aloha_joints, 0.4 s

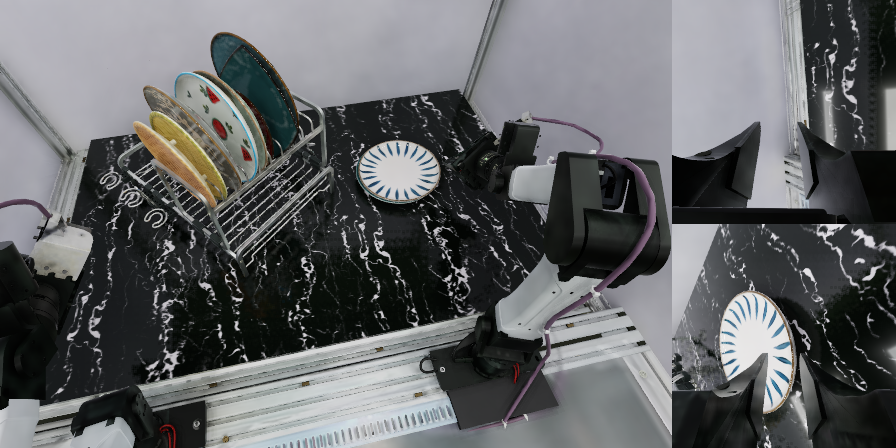R joints -21 92 42 16 -15 40, 410 -390 89, 84 -6 -53, -45 -63 -64, 28. L joints 7 31 40 -43 -20 40, 186 412 200, 72 43 -54, -7 -74 -67, 36. Camera -120 2 716, 56 -11 -82, -20 -98 0
[0.127, 0.542, 0.690, -0.754, -0.341, 0.703, 0.41, -0.363, 1.609, 0.740, 0.287, -0.260, 0.692, 0.33]

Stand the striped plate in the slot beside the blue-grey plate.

[0.127, 0.542, 0.690, -0.754, -0.341, 0.703, 0.41, -0.336, 1.626, 0.708, 0.300, -0.241, 0.678, 0.33]
